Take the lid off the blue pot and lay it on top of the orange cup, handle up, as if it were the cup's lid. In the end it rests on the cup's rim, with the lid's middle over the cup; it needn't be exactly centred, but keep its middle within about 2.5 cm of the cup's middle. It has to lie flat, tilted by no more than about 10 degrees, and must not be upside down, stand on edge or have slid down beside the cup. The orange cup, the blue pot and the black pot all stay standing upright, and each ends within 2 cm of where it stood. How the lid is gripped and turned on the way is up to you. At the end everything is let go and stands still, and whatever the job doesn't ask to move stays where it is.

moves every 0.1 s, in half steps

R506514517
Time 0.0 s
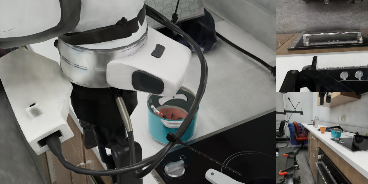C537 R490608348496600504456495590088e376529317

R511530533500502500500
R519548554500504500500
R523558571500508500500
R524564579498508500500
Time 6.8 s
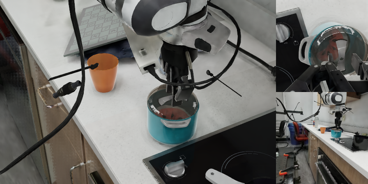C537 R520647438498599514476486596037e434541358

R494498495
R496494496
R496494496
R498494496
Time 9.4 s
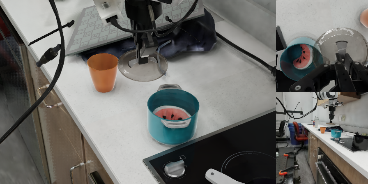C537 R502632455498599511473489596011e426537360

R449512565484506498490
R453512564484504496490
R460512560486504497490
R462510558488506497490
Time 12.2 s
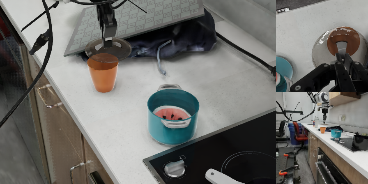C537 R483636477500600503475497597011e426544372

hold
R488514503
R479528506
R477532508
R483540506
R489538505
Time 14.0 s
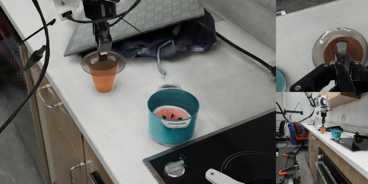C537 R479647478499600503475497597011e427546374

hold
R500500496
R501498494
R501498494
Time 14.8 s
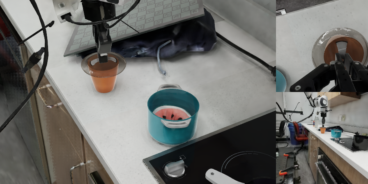C537 R480647478500600503475497597011e426545374

hold
hold
R498498502500500500533
R498498502500500500533
R498498500500500500540
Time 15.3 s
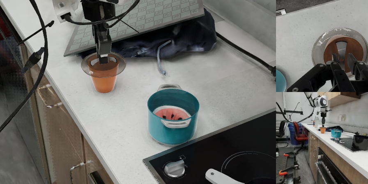C537 R480647478500600503475497597028e426545374

R500498500500500500540
R500472498500500500540
R500446498500500500540
R498418496500500500536
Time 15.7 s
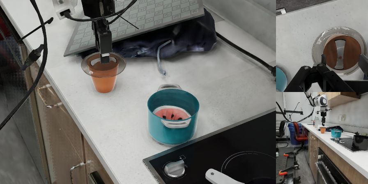C537 R480643478501600503475497597066e425544373

R498396496500500502527
R498420498500500502517
R496452500500500504508
R496486504
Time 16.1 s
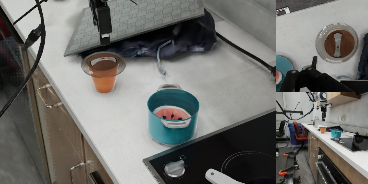C537 R480631477503600504475497597088e423541370

R495504506497498506500
R495506506497498506500
R497506508
R499504510
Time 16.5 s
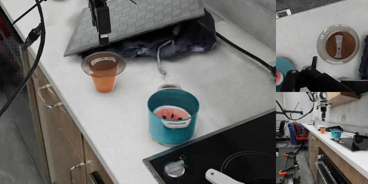C537 R479631476502600503476498597088e423541370

R501504510
R501502510
R501500506
hold
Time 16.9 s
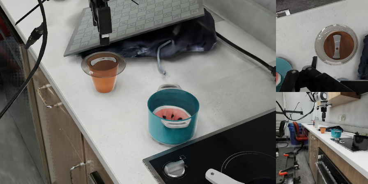C537 R480632478500600503475498597088e424542371

hold
hold
hold
hold
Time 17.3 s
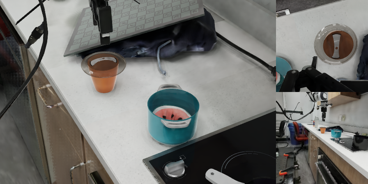C537 R480632478500600503475497597088e424543372

hold
hold
hold
hold
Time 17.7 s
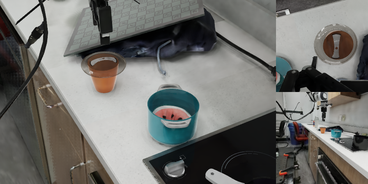C537 R480632478500600503474497597088e424543372

hold
hold
hold
hold
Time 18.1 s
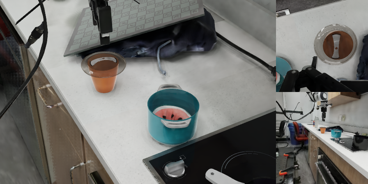C537 R480632478500600503474497597088e424543372

hold
hold
hold
hold
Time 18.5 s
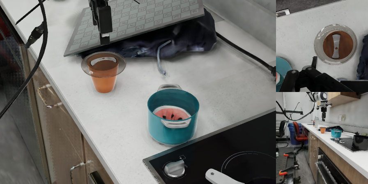C537 R480632478500600503474497597088e424543372

done
